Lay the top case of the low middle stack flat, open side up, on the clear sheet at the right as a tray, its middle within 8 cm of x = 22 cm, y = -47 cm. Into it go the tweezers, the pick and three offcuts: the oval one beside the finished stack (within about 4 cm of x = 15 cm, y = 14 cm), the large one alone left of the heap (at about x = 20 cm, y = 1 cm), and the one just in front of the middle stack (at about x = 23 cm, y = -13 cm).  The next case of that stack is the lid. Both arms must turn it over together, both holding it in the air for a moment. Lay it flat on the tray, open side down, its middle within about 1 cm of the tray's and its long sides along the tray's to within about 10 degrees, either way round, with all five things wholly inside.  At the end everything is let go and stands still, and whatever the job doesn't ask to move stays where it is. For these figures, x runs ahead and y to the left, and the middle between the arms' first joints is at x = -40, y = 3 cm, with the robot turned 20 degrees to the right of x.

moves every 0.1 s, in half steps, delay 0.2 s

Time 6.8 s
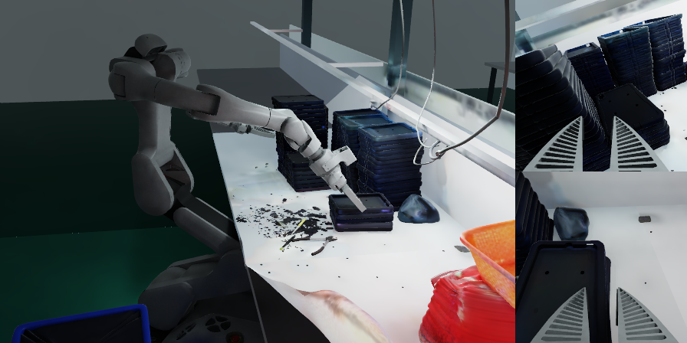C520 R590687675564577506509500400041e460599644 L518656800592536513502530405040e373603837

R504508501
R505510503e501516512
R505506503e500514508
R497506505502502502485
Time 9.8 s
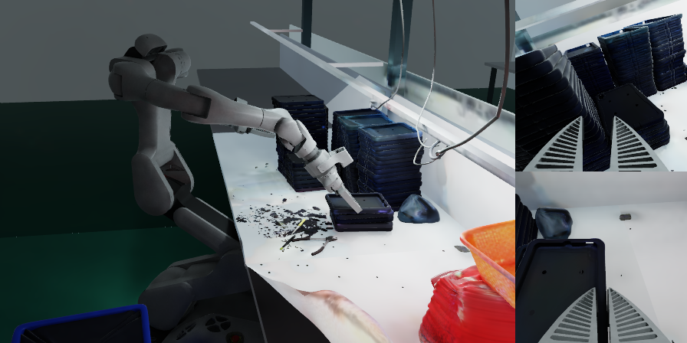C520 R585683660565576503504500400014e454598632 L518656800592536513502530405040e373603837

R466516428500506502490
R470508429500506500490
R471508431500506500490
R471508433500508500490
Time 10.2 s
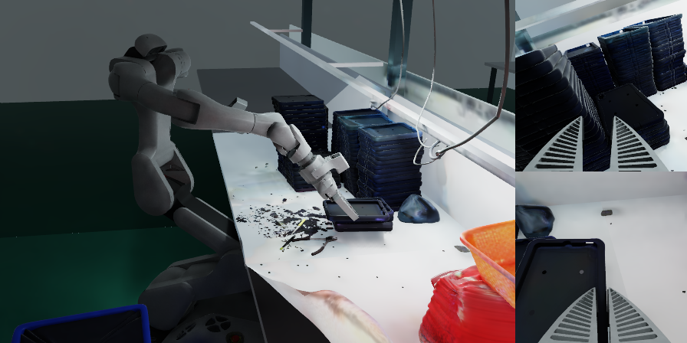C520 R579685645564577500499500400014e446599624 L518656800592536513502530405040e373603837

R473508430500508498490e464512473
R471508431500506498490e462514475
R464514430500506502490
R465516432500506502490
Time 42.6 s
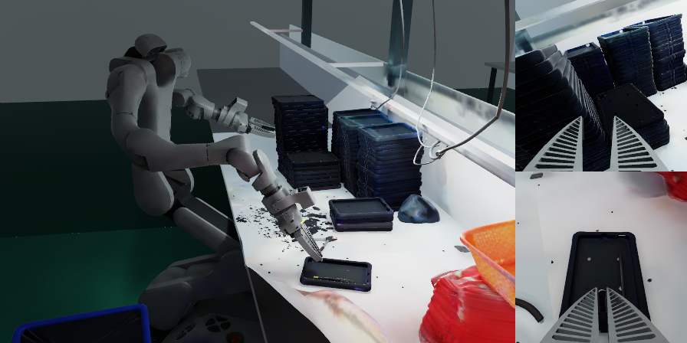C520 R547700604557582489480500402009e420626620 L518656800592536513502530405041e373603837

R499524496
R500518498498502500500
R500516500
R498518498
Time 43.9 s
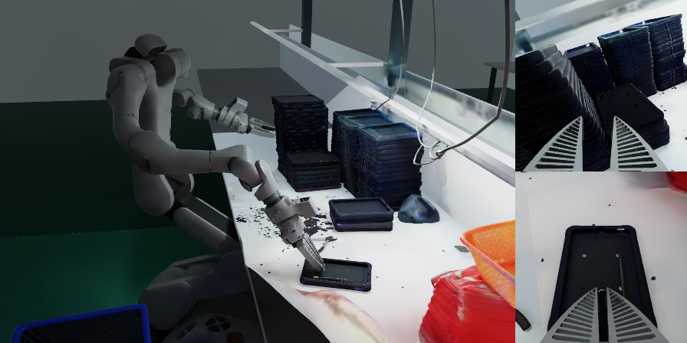C520 R548706603557581488479500402009e421627622 L518656800592536513502530405041e373603837

R498504500
hold
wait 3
R498500500500500500519
R498500500502500500519
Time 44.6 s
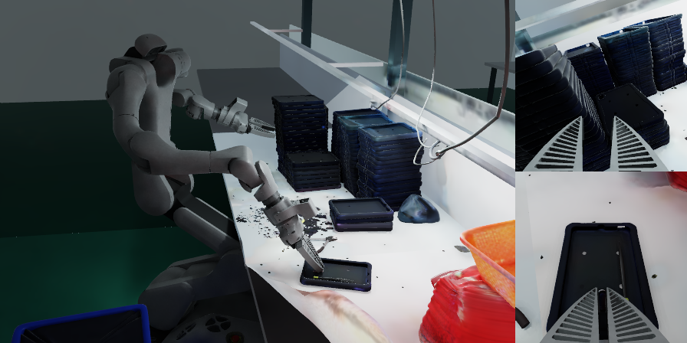C520 R548707603556582488479500402009e421628622 L518656800592536513502530405041e373603837

R496486501502500500512
R494470501
R494458518500496500523
R491456533498492500523
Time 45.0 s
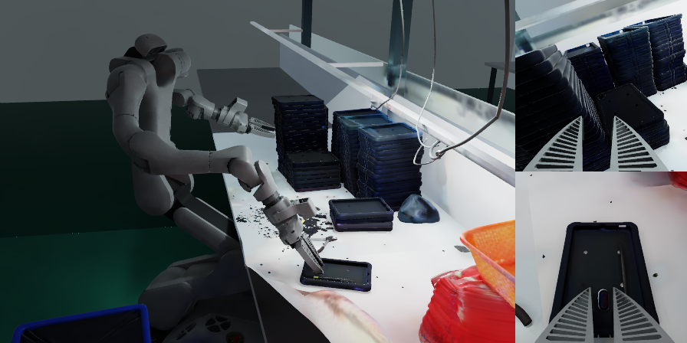C520 R547705604556582489479501402027e421627622 L518656800592536513502530405041e373603837

R495468552498488500513
R499484564500486500500
R501494571500486502500
R500498576500486502500
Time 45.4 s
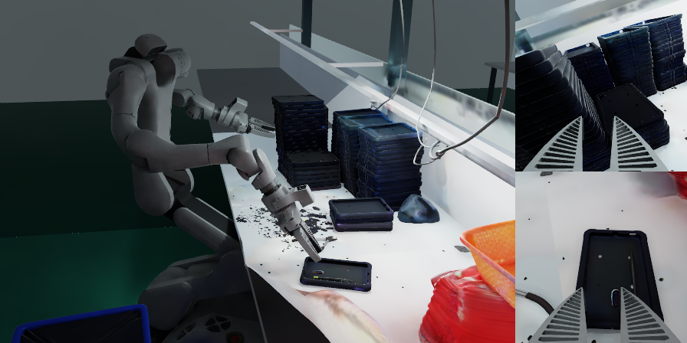C520 R547698613557582492486500401049e420627620 L518656800592536513502530405041e373603837

R502498577500484502500
R504496575500484500500
R504494577500484500500
R506492574500484500500
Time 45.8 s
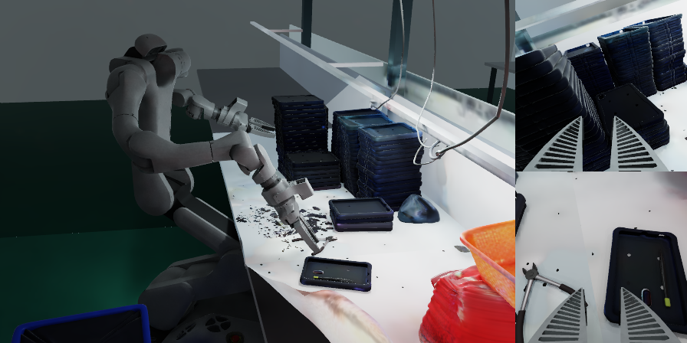C520 R547699628557582498496500400049e421628622 L518656800592536513502530405041e373603837

R505492572498484500500
R507490572498484500500
R508492574500484500500
R507490572500484500500
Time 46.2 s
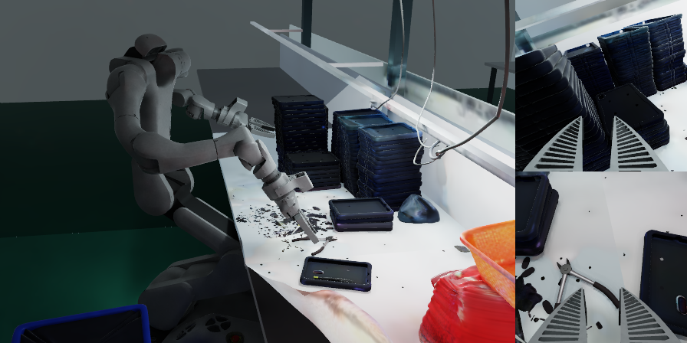C520 R547698641556583503506500400049e423629624 L518656800592536513502530405041e373603837

R506490574500484500500
R508490576500484500500
R508490576500482500500
R506490576500482498500
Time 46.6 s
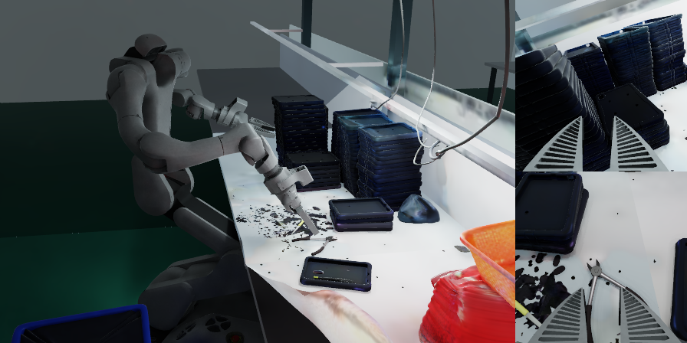C520 R548698655555583509516500401049e427629627 L518656800592536513502530405041e373603837

R508488574500484498500
R506492576500484500500e526486509
R506490576500484500500e531482510
R513482571500486498500
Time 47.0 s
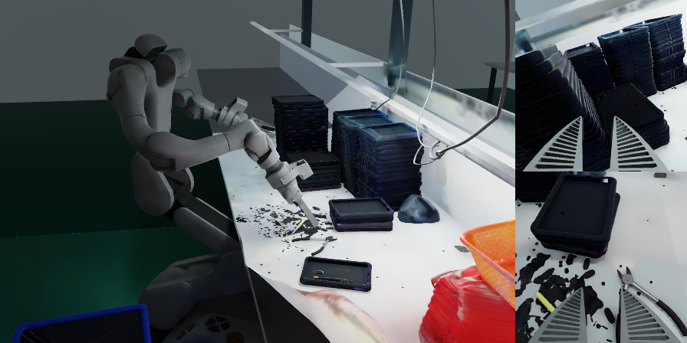C520 R548698670553583515528500404049e431629630 L518656800592536513502530405041e373603837

R514484573502484500500
R508490576500484500500
R507488572500484500500
R506490574500484500500
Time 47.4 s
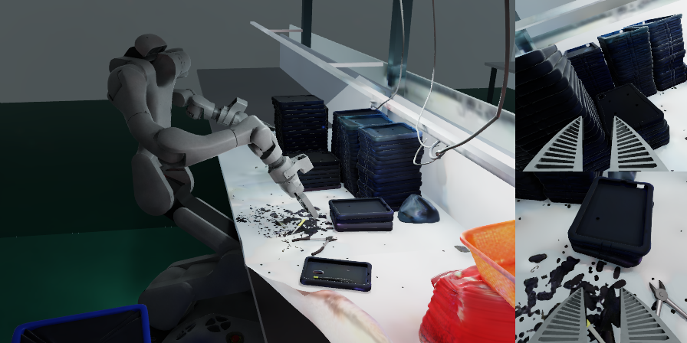C520 R549697684551583521538500407049e436627633 L518656800592536513502530405041e373603837

R507490572500484500500
R508490574500484500500e533478520
R508490574500484500500e535476519
R514482573500486498500
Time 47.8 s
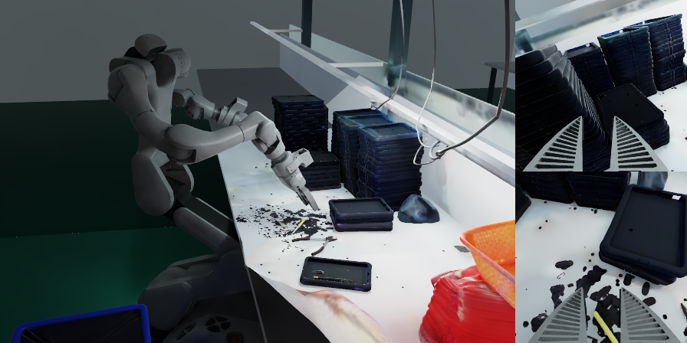C520 R549698700547584527549500413049e443626639 L518656800592536513502530405041e373603837

R514486575500486498500
R510494576500484500500
R518510564502488500500
R527520547502494498500
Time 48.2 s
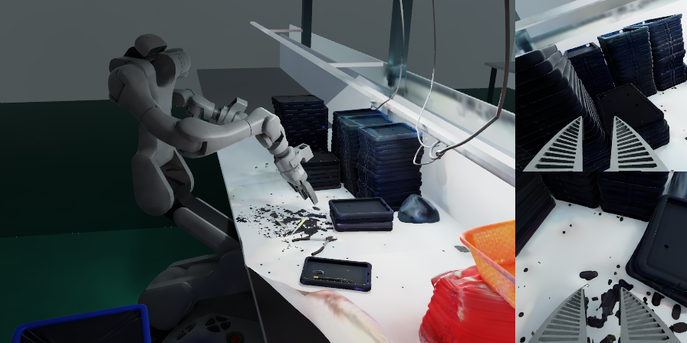C520 R550697713544584531556500417049e448623644 L518656800592536513502530405041e373603837

R521520530
R517518523
R516518515
R515518513
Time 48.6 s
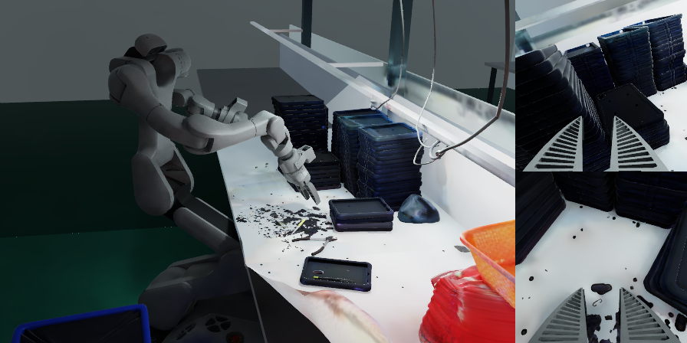C520 R554702721544584533560500420049e452623651 L518656800592536513502530405041e373603837

R512514510
R510510508
R510508506
R508506507
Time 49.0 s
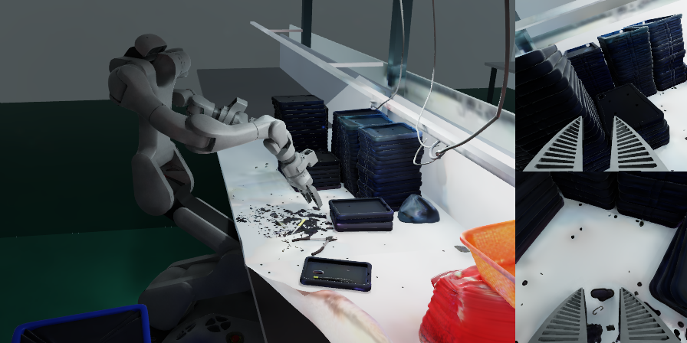C520 R556705723543584533560500420049e452623653 L518656800592536513502530405041e373603837

R507504505
R507504505
R507506505
R507504505
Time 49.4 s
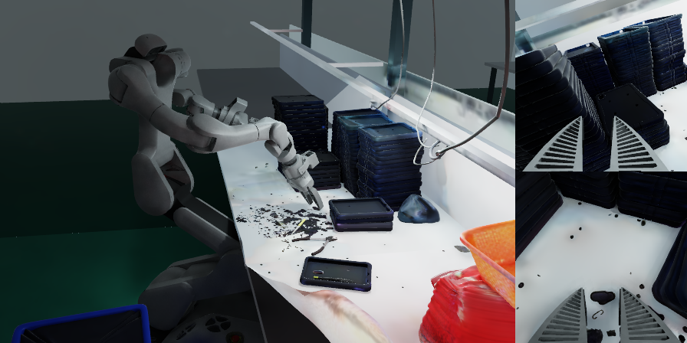C520 R557707724543584533560501420049e453624655 L518656800592536513502530405041e373603837

R505500503
R502498502
R502496502
R502496502
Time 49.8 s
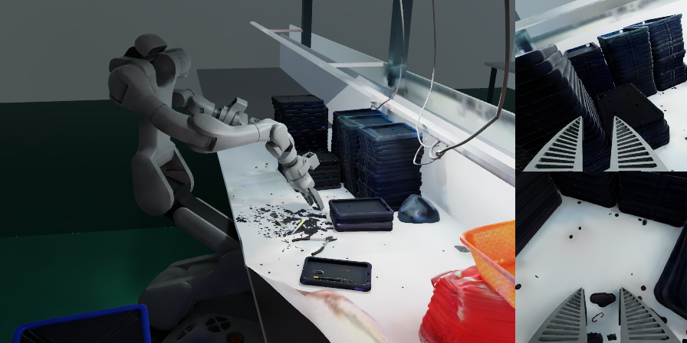C520 R558708724543584533560501420049e453624656 L518656800592536513502530405041e373603837

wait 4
R502502500
R502504500500498500500
R503504497
R503502497
R502502498500500500494
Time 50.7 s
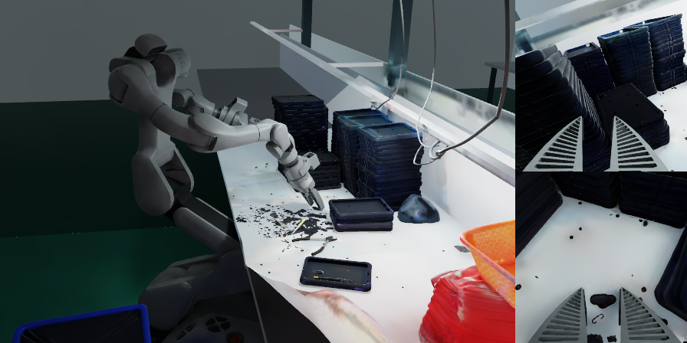C520 R558708725543584533560501420049e453623656 L518656800592536513502530405041e373603837

R500502500500500500494
hold
hold
hold
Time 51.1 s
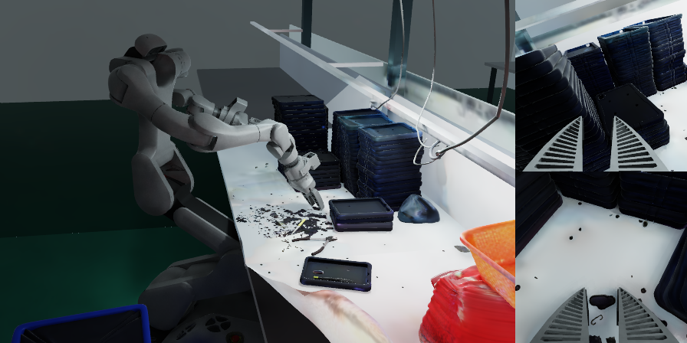C520 R558708725543584534561501420043e453623656 L518656800592536513502530405041e373603837

hold
R500502498498500500485
R500502498498500500485
R500500500500500500493
R499500496
hold
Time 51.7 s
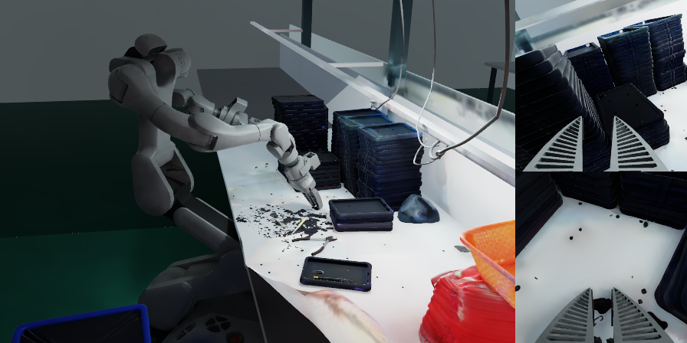C520 R559708725543584533561500420026e454623657 L518656800592536513502530405041e373603837

hold
R498494498
R493488495
R490476490
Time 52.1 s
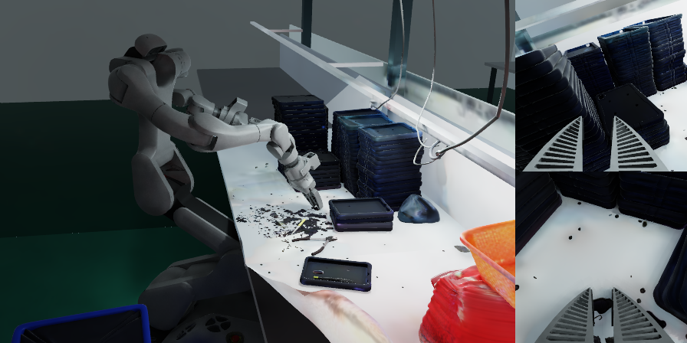C520 R558708724544584533561500421027e453623656 L518656800592536513502530405041e373603837

R488468484
R488460474
R489454466
R492454461
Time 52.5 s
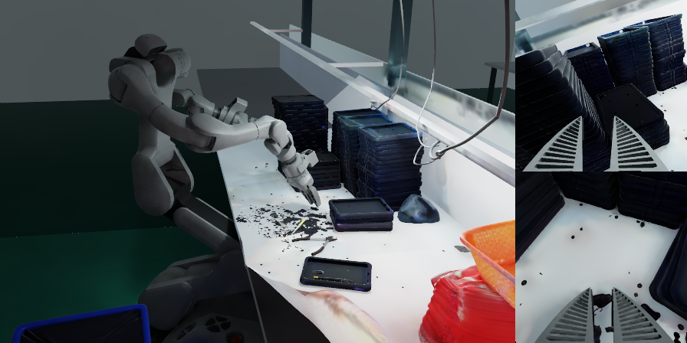C520 R556704722543584533561500421027e453622652 L518656800592536513502530405041e373603837

R494456460
R499472476
R504486489
R502494500
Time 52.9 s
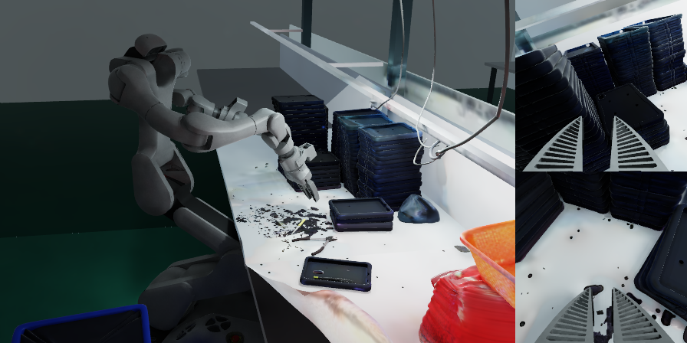C520 R554697716543584533561500421027e451620646 L518656800592536513502530405041e373603837

R502494500
R502496500
R502496500
R500496502
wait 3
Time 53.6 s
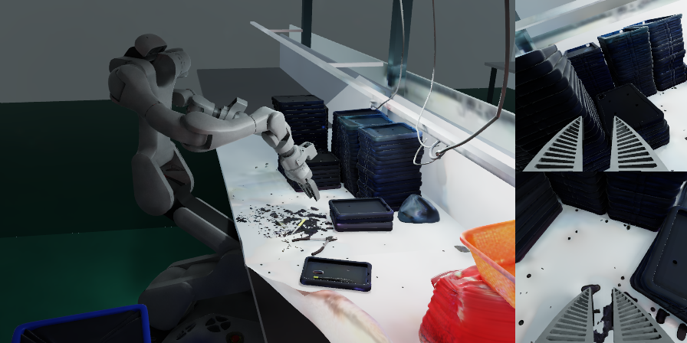C520 R554695715543584533561500420027e451620645 L518656800592536513502530405041e373603837

hold
R501510506500496500523
R503518514500492500523
R503530522500486500513
R504532528500486500500
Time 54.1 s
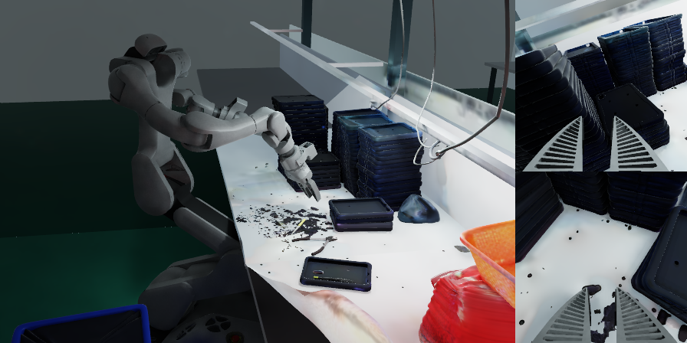C520 R554697716542584534562500422047e452619646 L518656800592536513502530405041e373603837

R505522522500490500500
R506518519500492498500
R506518517500492498500
R503520516500492500500
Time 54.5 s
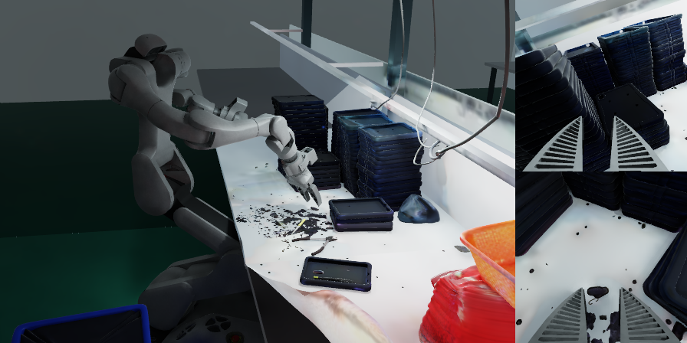C520 R555702720540584537568500427049e453619648 L518656800592536513502530405041e373603837

R505514513500494500500
R504510511
R502510510
R502512508500496500500
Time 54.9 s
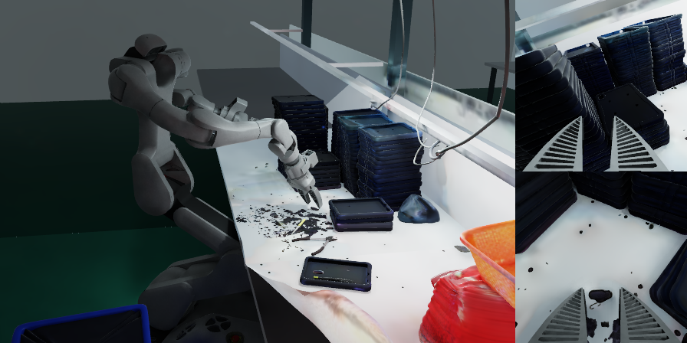C520 R555705722538584539571501429049e454619650 L518656800592536513502530405041e373603837

R502514508
R504512507
R503508505
R499506504
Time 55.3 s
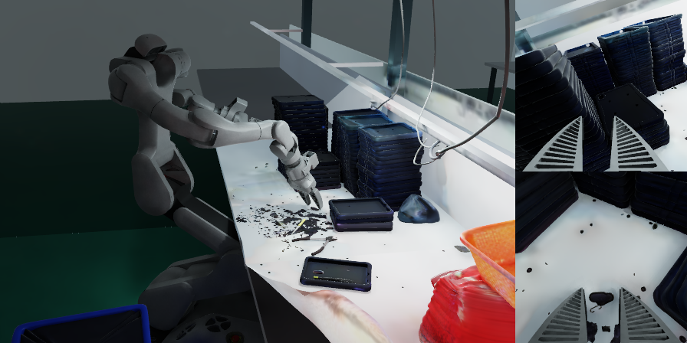C520 R556707723538584539571501430049e454619651 L518656800592536513502530405041e373603837

R498506502
R498506502
R498504502
R497504505
R498504502
hold
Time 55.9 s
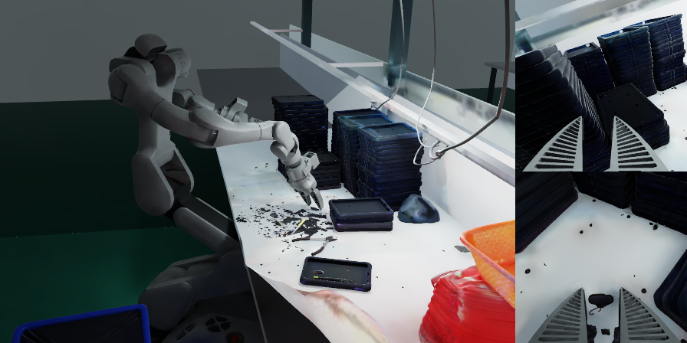C520 R556707723538584539572501430049e455619652 L518656800592536513502530405041e373603837

hold
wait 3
R500504502
R500504502
R498504502
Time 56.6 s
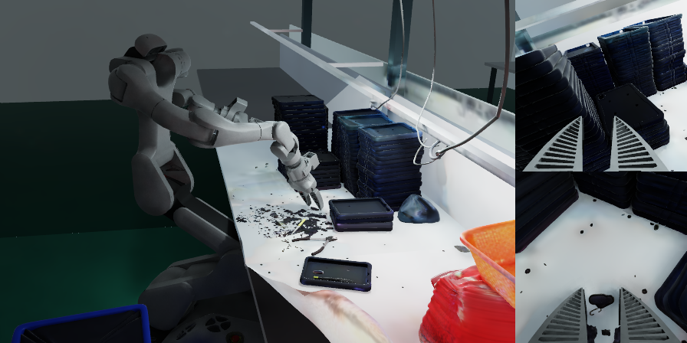C520 R557708723538584539572500430049e455619652 L518656800592536513502530405041e373603837

R498504500
R498506500
R500504500500500498494
R500502500500500500494
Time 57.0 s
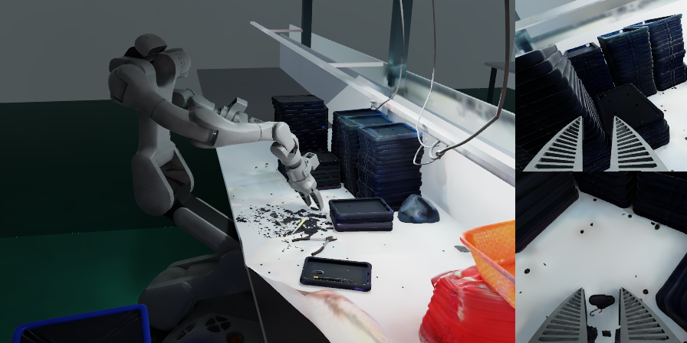C520 R556708724538584539572500430049e455620653 L518656800592536513502530405041e373603837

hold
R501502496
R501502496
R501502496
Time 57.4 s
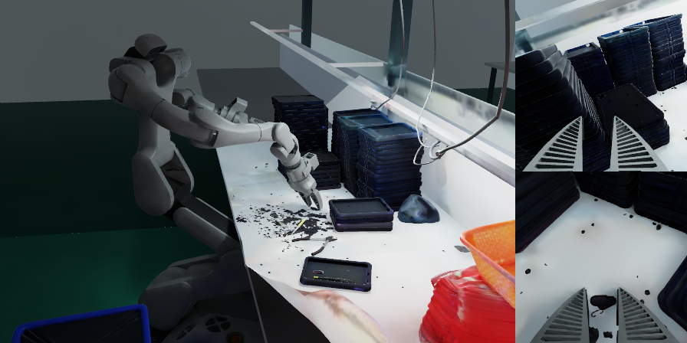C520 R556708724538584540572501431042e454620653 L518656800592536513502530405041e373603837

R501502496500500498486
R501502496498500498486
R499502496498502500493
hold
hold
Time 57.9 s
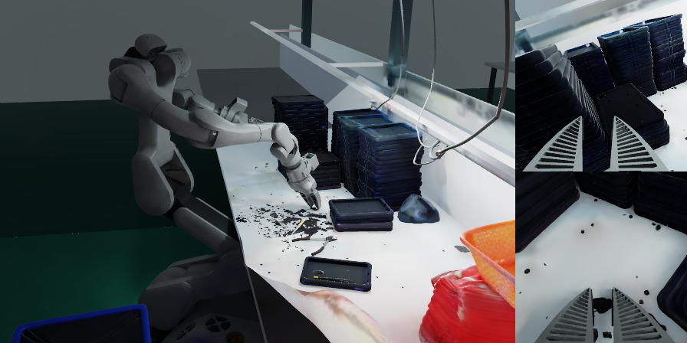C520 R556708724538584540572500431027e454620652 L518656800592536513502530405041e373603837

hold
R497494495
R494488491
R491478486
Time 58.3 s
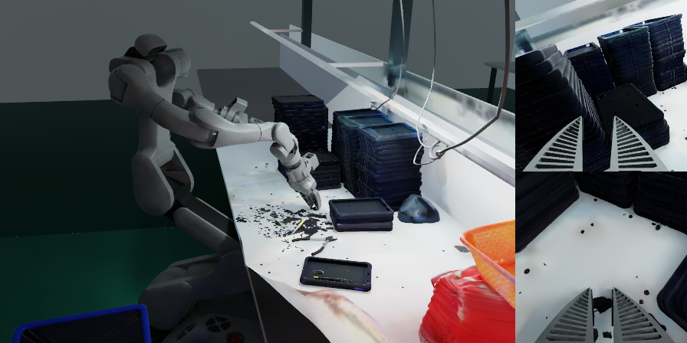C520 R556708724538584539572500431027e454620652 L518656800592536513502530405041e373603837

R492466481
R494454471
R494448462
R497450458
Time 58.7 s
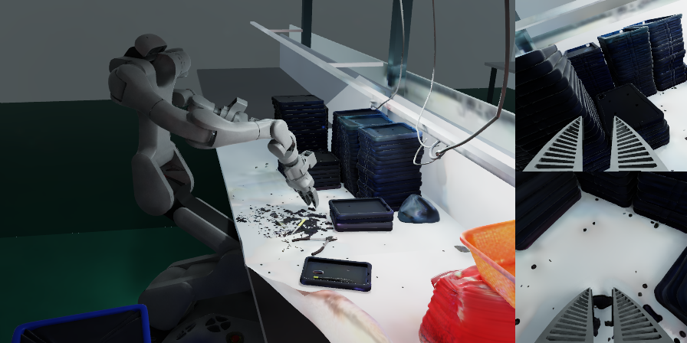C520 R553705722537584539572500431027e453619649 L518656800592536513502530405041e373603837

R497452458
R500468473
R504482489
R502492500
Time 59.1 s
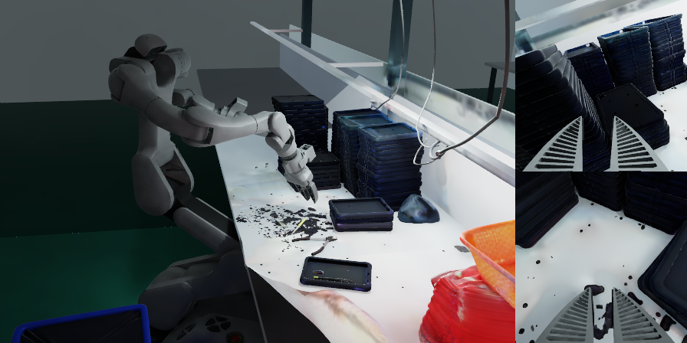C520 R552697714538584538572500430027e452615642 L518656800592536513502530405041e373603837

R500492502
R500492502
R502494500
hold
hold
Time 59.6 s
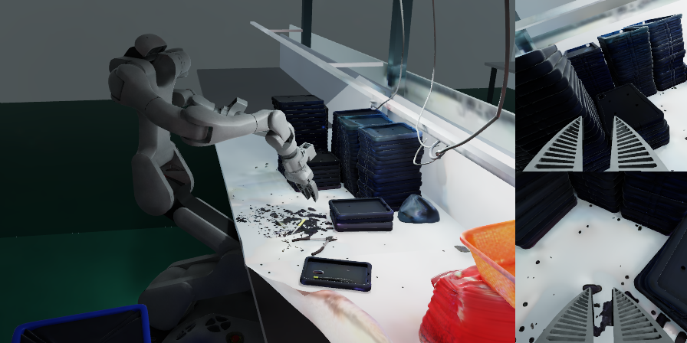C520 R552696714538584539572500430027e452615641 L518656800592536513502530405041e373603837

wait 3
R500502502500508500508
R501504504500514502508
R495516507501524504505
R494518510499532504500
R488526511499536504500
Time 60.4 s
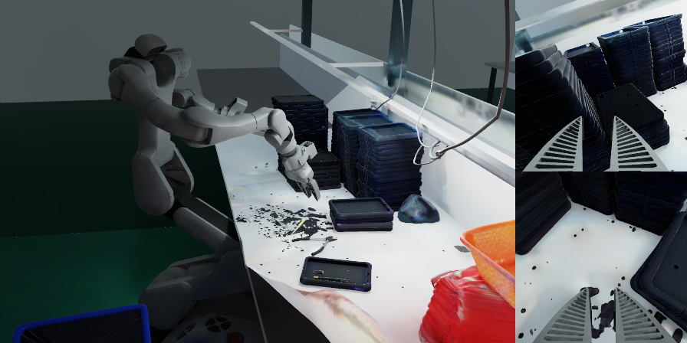C520 R554694714541584536566500425034e452617643 L518656800592536513502530405041e373603837

R483528518499536506500
R483528518499536506500
R486528519499538506500e489538554
R488526519501538506500e489532552
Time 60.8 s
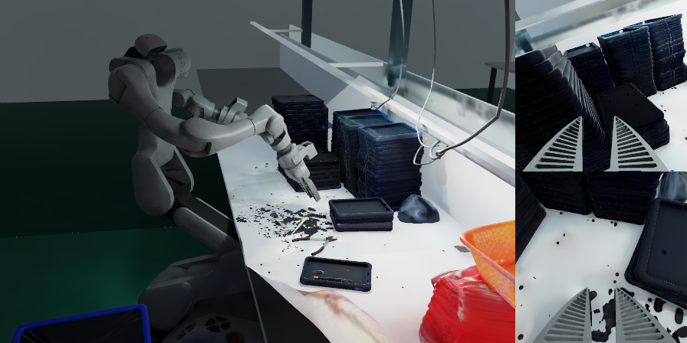C520 R554696715548585522541501409034e450626653 L518656800592536513502530405041e373603837

R497520513501538504500
R495518515501540504500
R492520518501540504500
R520498490496542499500
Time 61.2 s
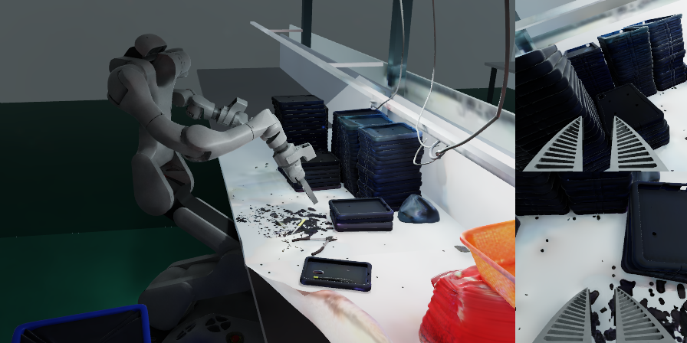C520 R552700718549587511519502402034e450629660 L518656800592536513502530405041e373603837

R544474474495546495500e575364488
R548466484496546493500e564388529
R537472502496540493500
R523484511497538497500
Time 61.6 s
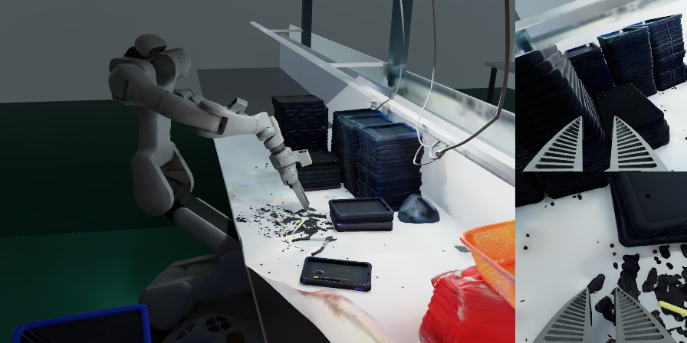C520 R549706719545589497490502401034e459613657 L518656800592536513502530405041e373603837

R511496512498538498500
R512498510498536498500
R510500508496534499500
R509502504496520499500
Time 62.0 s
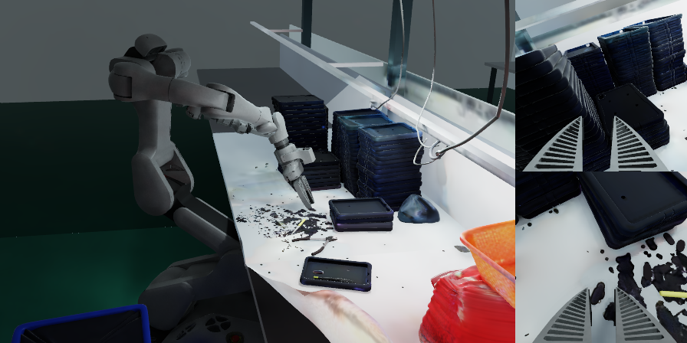C520 R551705720542589485463501407034e465603669 L518656800592536513502530405041e373603837

R511500506498506498500
R505508497500504500500
R499516496
R499518496
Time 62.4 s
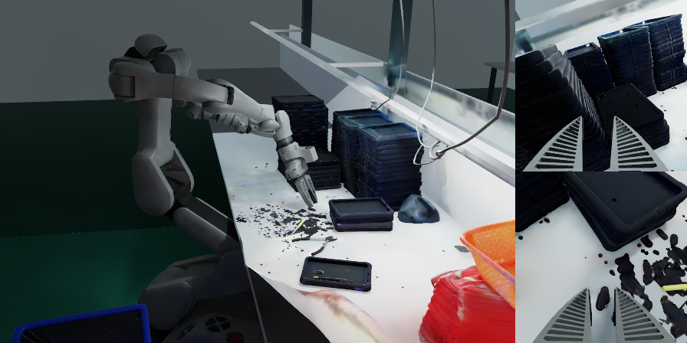C520 R554705721540589478451501413034e465602679 L518656800592536513502530405041e373603837

R499514496498502500500
R498510498
R496506499
R495506497
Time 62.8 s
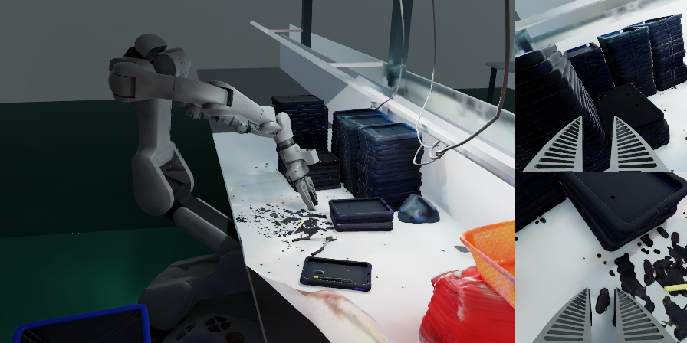C520 R554707721540589478450501413034e465603680 L518656800592536513502530405041e373603837

R495506495
R495506495
R497504497
hold
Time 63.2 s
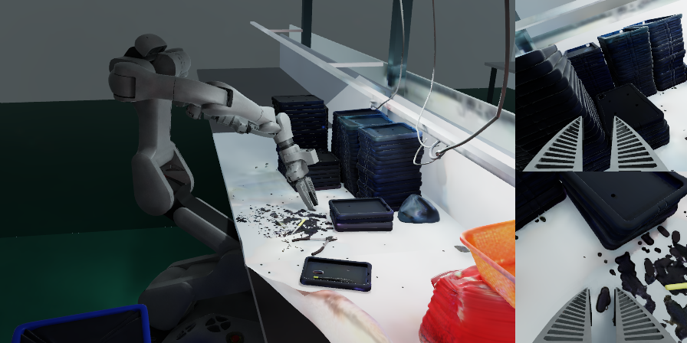C520 R554707721540589478450501413034e464604681 L518656800592536513502530405041e373603837

hold
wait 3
R502504498
R502504498
R500504500
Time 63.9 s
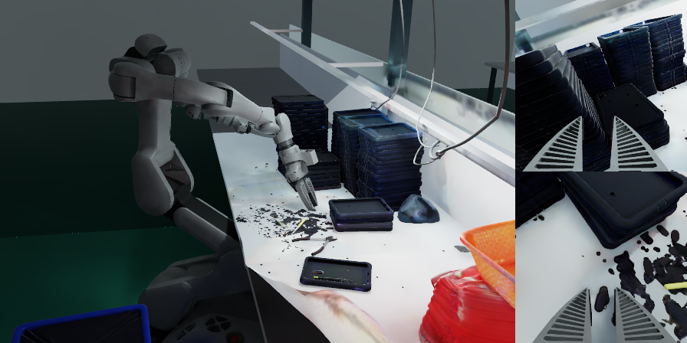C520 R554708720540589477450500413034e464604681 L518656800592536513502530405041e373603837

R500504502
R500504502
R501502504500500500494
R501502504500498500494
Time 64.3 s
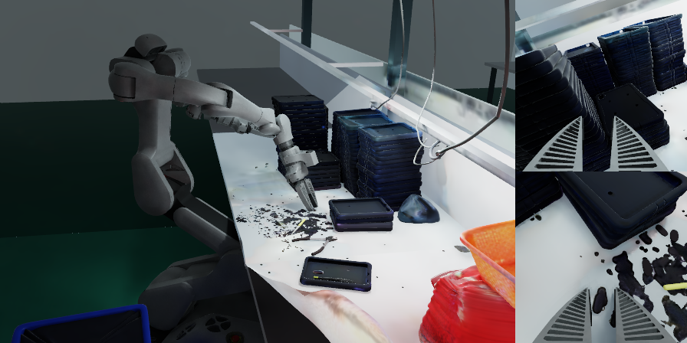C520 R554709719539589477450500414034e464605681 L518656800592536513502530405041e373603837

hold
hold
hold
hold
